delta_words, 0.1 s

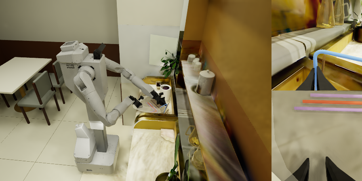R 63 1339 1626, 56 75 35, 53 0 -85, 25. L 313 1171 1443, 50 -4 -86, -86 0 -50, 3. Base. Camera 1355, 0 56 83, 100 0 0

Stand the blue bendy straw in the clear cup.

R left 1 down 3 near 1 tipnear 1 tipleft 1 L right 1 down 5 away 2 tipaway 0 close 3 B500500500
